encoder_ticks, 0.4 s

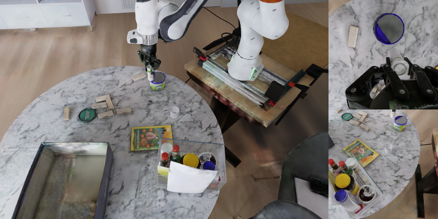R joints -12 6 -15 -132 6 140 -36, 473 -236 162, 2 1 -100, -7 100 1, 34. Camera 914 383 842, -39 -46 -80, -76 65 0
1912,2112,1878,549,2114,3639,1637,34

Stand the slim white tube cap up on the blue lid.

1896,2044,1857,471,2072,3641,1693,0
